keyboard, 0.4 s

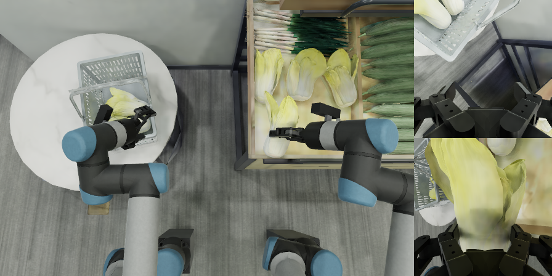R 233 790 199, -53 82 20, 84 54 -2, 66. L -192 839 248, 37 83 42, 47 -55 68, 85. Camera 1197, 0 97 23, 100 0 0

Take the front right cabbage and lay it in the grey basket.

R> a114 r8 s4 k1 q2 j17 x40 L> d57 r44 s46 i14 e24 l8
